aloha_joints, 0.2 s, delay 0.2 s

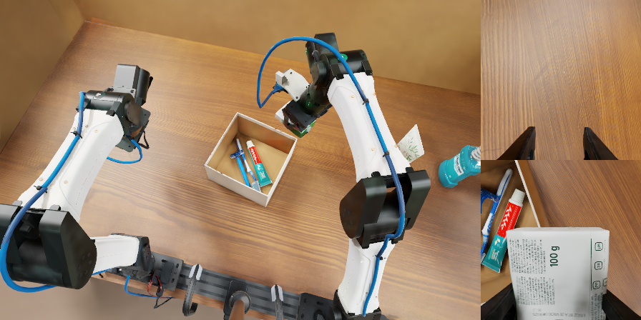R joints 24 123 122 -76 -9 -35, 416 -43 176, 13 24 -96, 85 -52 -1, 51. L joints 7 78 63 -57 -24 -73, 281 352 169, 23 43 -87, 97 -14 19, 34. Camera -19 -14 832, 40 11 -91, 25 -97 0
[0.116, 1.361, 1.106, -0.996, -0.422, -1.272, 0.35, 0.413, 2.144, 2.129, -1.333, -0.166, -0.608, 0.53]

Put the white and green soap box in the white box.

[0.116, 1.361, 1.106, -0.996, -0.422, -1.272, 0.36, 0.592, 2.033, 1.934, -1.221, -0.038, -0.154, 0.48]
